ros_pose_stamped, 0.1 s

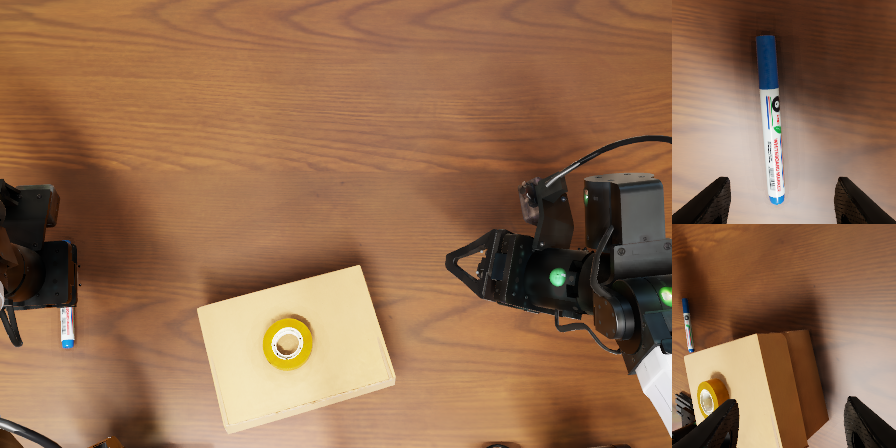R 232 -127 182, 31 61 -73, 2 -77 -64, 47. L 237 344 94, 19 1 -98, 4 -100 0, 47. Camera 24 36 908, 33 -3 -94, 0 -100 3
right_pose: {position: {x: 0.2317, y: -0.1266, z: 0.1820}, orientation: {x: -0.928, y: 0.046, z: -0.150, w: 0.337}}
right_gripper: {position: 0.0474}
left_pose: {position: {x: 0.2372, y: 0.3444, z: 0.0938}, orientation: {x: -0.995, y: -0.021, z: -0.096, w: 0.001}}
left_gripper: {position: 0.0468}

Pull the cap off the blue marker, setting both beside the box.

right_pose: {position: {x: 0.2316, y: -0.1266, z: 0.1819}, orientation: {x: -0.928, y: 0.047, z: -0.150, w: 0.337}}
right_gripper: {position: 0.0483}
left_pose: {position: {x: 0.2402, y: 0.3557, z: 0.0896}, orientation: {x: -0.995, y: -0.013, z: -0.097, w: -0.001}}
left_gripper: {position: 0.0459}
